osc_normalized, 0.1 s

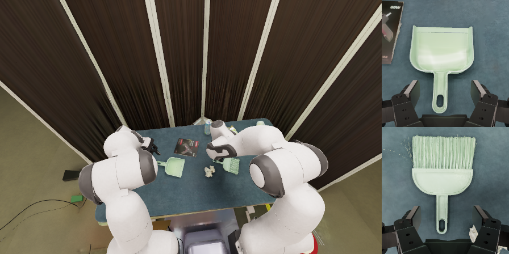R 487 -172 111, -7 -19 -98, -94 33 0, 62. L 502 276 127, -12 -50 -86, -97 22 1, 62. Camera -47 52 1078, 65 -2 -76, -7 -100 -3

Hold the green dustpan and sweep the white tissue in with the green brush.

[0.013, 0.001, -0.010, 0.000, 0.000, 0.000, -0.46, 0.008, 0.005, -0.012, 0.000, 0.000, 0.000, -0.46]
